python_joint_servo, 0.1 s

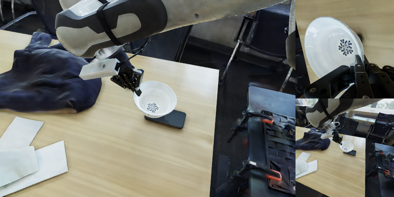R joints 29 58 -44 -74 32 90 76, 610 -10 116, -46 1 -89, 88 -8 -46, 5. Camera 444 392 578, 20 -63 -75, -95 -30 0
arm.servo_j([0.498, 1.008, -0.776, -1.298, 0.563, 1.564, 1.322])
arm.gripper.move(0.005)

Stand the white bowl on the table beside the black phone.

arm.servo_j([0.561, 0.913, -0.763, -1.466, 0.688, 1.581, 1.526])
arm.gripper.move(0.000)
